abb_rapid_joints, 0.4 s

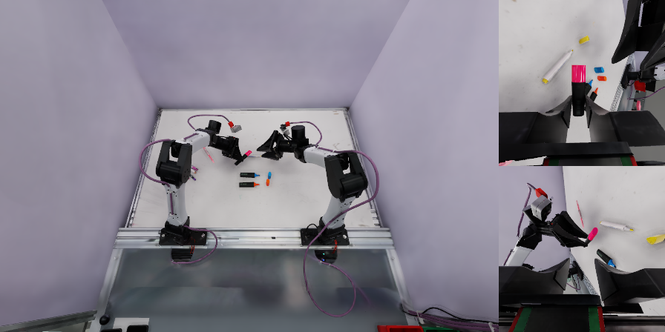R joints 17 105 58 13 -46 55, 368 -42 131, 33 86 -40, -1 -42 -91, 55. L joints -15 120 81 -28 51 6, 370 65 69, 2 -82 -58, -56 -49 67, 26. Camera -170 9 975, 48 1 -88, 0 -100 -1
T_ROB_R: MoveAbsJ [16.8,104.9,57.8,12.8,-46.1,54.6], vmax, fine, tool0;
T_ROB_R: g_MoveTo 55.3;
T_ROB_L: MoveAbsJ [-15.5,120.1,81.3,-27.9,51.2,6.4], vmax, fine, tool0;
T_ROB_L: g_MoveTo 26.0;

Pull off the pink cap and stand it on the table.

T_ROB_R: MoveAbsJ [17.9,106.0,58.0,12.9,-44.8,55.1], vmax, fine, tool0;
T_ROB_R: g_MoveTo 56.0;
T_ROB_L: MoveAbsJ [-18.1,113.0,73.8,-22.4,54.9,57.0], vmax, fine, tool0;
T_ROB_L: g_MoveTo 15.3;
